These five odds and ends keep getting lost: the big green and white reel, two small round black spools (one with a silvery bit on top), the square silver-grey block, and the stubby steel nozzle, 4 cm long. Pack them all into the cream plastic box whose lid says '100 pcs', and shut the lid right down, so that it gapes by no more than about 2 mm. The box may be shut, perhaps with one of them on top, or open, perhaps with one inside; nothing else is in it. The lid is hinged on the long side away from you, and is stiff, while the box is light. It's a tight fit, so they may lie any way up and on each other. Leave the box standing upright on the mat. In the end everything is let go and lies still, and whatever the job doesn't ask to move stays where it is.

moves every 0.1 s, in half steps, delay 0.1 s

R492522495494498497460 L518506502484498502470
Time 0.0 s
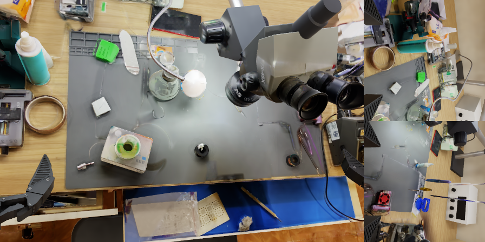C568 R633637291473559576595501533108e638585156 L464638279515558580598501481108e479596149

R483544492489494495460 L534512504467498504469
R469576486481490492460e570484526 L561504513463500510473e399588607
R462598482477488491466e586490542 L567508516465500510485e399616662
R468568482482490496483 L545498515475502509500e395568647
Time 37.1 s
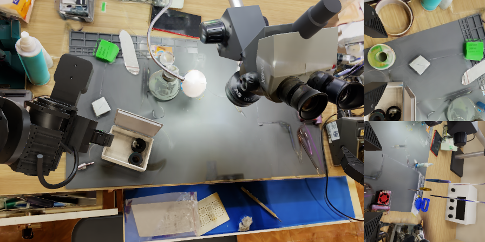C568 R633637291473559576594501533100e664556166 L488666293508597525596499472077e423574226

L496498504
L498498502
L498496502
L500496502
L500496502
hold
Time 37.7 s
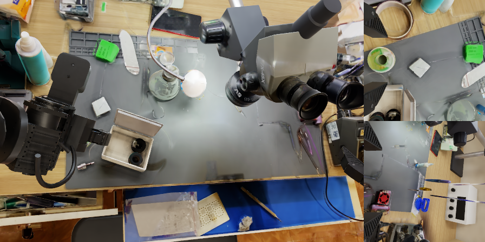C568 R633637291473559576594501533100e664556166 L487666293507596525596500472077e422574225

hold
hold
L500518500500500500489
L500538500500500500489
L500544496498500500491
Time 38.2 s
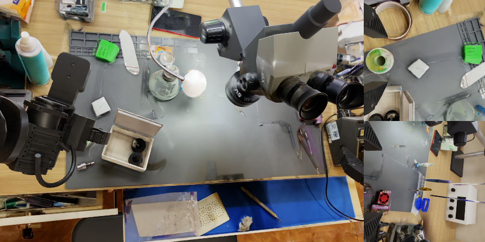C568 R633637291473559576594501533100e664556166 L487667294507596526596501472072e423574226

L501538494
L500526498
L500520496
L500512498500498500477
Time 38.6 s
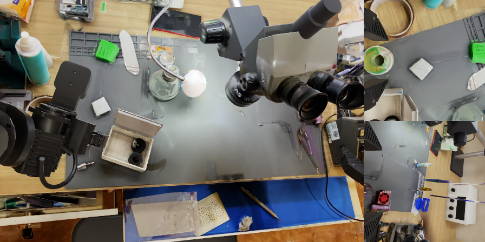C568 R633637291473559576594501533100e664556166 L487673293507596526596500472067e423577226

L500506498498498500477
L500504498498500500481
L500502500500500500492
L500502500500500500494
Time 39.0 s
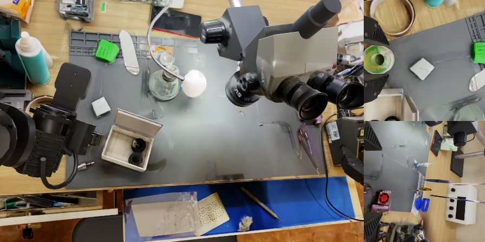C568 R633637291473559576594501533100e664556166 L487674293507597525596500472049e424577227

L500502500500500500494
L500502500500500500494
L500502500500500500504
L502478498
L504454498
L535432494505500513500
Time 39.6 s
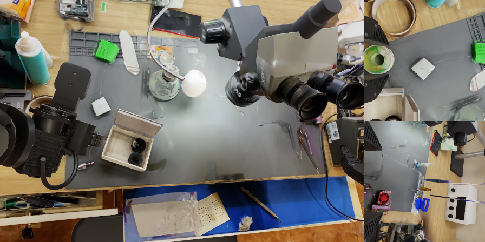C568 R633637291473559576594501533100e664556166 L487671292507597524596500473049e424579228

L566424489509500523500
L601446477509504523500
L599470477509502523500
L582494473504502515500
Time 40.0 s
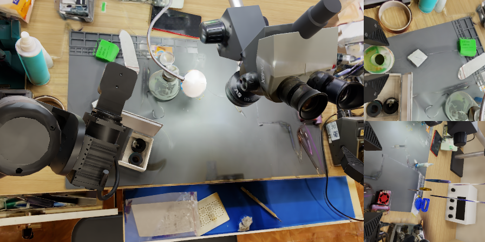C568 R633637291473559576594501533100e664556166 L499660291489595530595519475049e428583235

L557504478501504510500
L527504491501502508500e516460568
L516500498503502506500
L506498499
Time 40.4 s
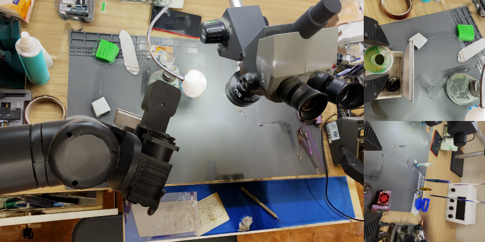C568 R633637291473559576594501533100e664556166 L509661287483593531593526475049e435586248

L504498498
hold
hold
hold
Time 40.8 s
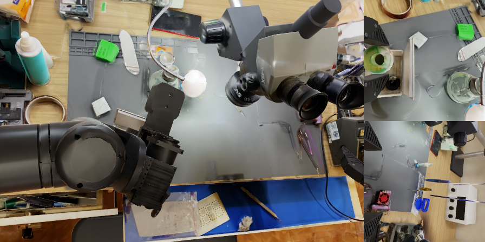C568 R633637291473559576594501533100e664556166 L510661287483593532593526475049e435585250

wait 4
L502506498
L504516496500504500500
L505534494
L500546496
L494542497e503498506
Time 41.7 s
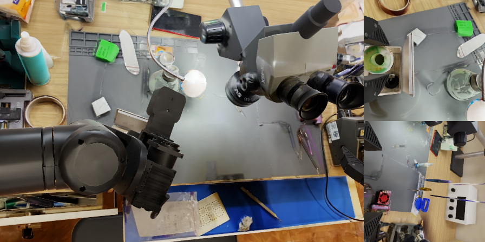C568 R633637291473559576594501533100e664556166 L511666287484593533593526473049e436586251

L490532499e499490506
L490520503
L494518501
L498514500
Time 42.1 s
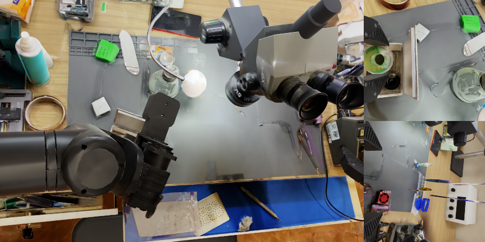C568 R633637291473559576594501533100e664556166 L510670287483593533593526473049e436586251

L498512498
L498506498498498500514
L498504500498498500508e503486512
L498504500500500500505e503486512
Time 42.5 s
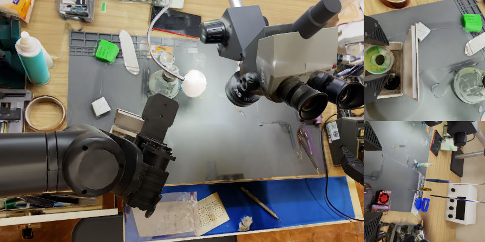C568 R633637291473559576594501533100e664556166 L510671287483593532593526473054e436586251

hold
hold
hold
hold
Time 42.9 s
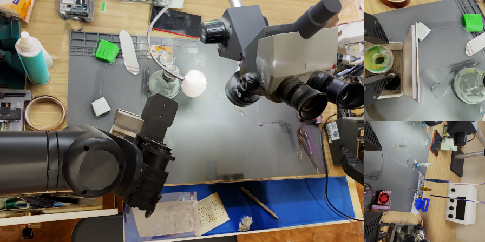C568 R633637291473559576594501533100e664556166 L510672287483593532593526473057e437585252

hold
hold
hold
hold
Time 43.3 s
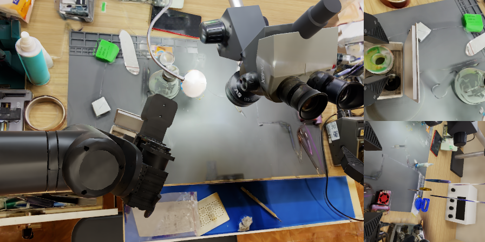C568 R633637291473559576594501533100e664556166 L509672287483593532593526473057e436584252

L500476500
L500450500500498500500
L497418512501482494507
L494400519499468488507
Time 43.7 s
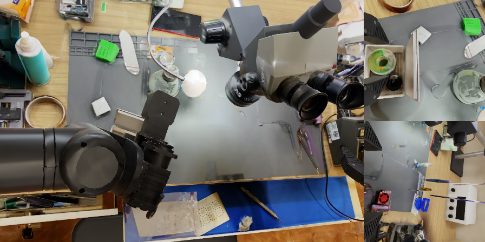C568 R633637291473559576594501533100e664556166 L509664286483594529594524478058e435581252

L485400541502460486506
L478408552502456486500
L463444574502454486500
L453476593502454486500e489468493
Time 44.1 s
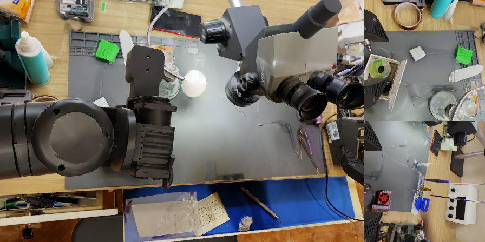C568 R633637291473559576594501533100e664556166 L506648293484596524599515503063e432575250

L450526583500450486500e496488498
L456556568500450486500
L472586533495458487500
L482596518495462489500
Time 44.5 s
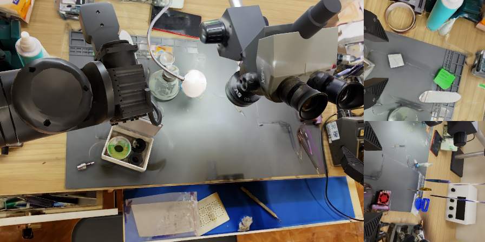C568 R633637291473559576594501533100e664556166 L498654308488597519593504536063e431574249

L491578505495472493500
L492554501496482496500
L496530504500490498500
L494522501498492500500
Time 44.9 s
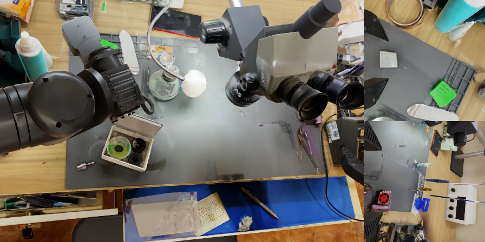C568 R633637291473559576594501533100e664556166 L497667310490598516586500551063e433579250

L498512500
L498504500
hold
hold
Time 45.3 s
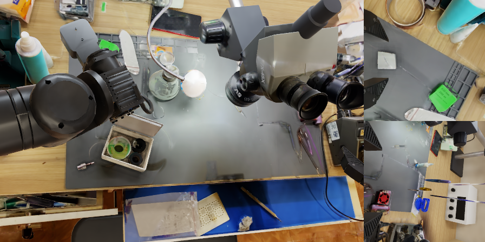C568 R633637291473559576594501533100e664556166 L496668310490598515585500553063e434580250

L500520502500502500488
L500540502500502500488
L496544496500502500491
L496538496
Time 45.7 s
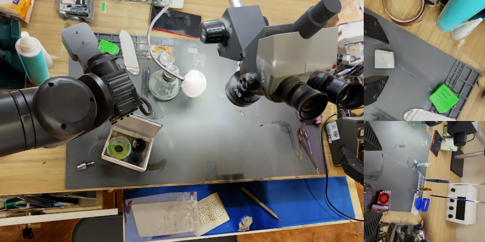C568 R633637291473559576594501533100e664556166 L497673310491598515585500553054e434581251

L498526498
L498518500
L498508500500500502477
L498504500500500502477
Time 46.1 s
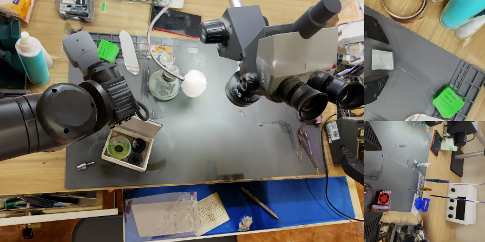C568 R633637291473559576594501533100e664556166 L497677310491598515585500552051e435583251

L500502500500500500481
L498502500500500500492
L498502500500500500495
L498504500500500500495
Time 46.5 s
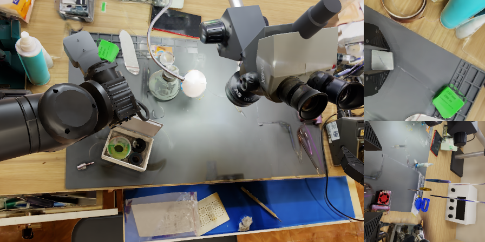C568 R633637291473559576594501533100e664556166 L497677310491598516585500552035e435583251

L498502500500500500494
L498502498498500500504
L498502498
hold
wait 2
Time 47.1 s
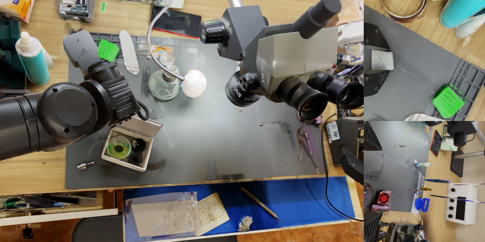C568 R633637291473559576594501533100e664556166 L497677310491598515585500552035e435582251

L490484497500508500500
L485464494500516500500
L474462495502530496500
L471468493503544494500
L463474486502546496500
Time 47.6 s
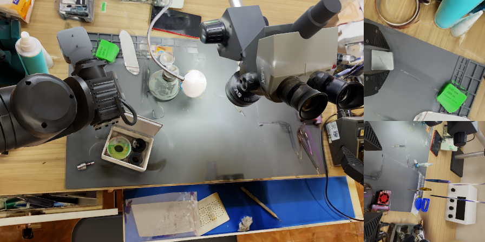C568 R633637291473559576594501533100e664556166 L493673308495599516593498537035e431578246

L468476480502546496500
L488476464502548496500
L501474452502548498500
L531474437502546496500
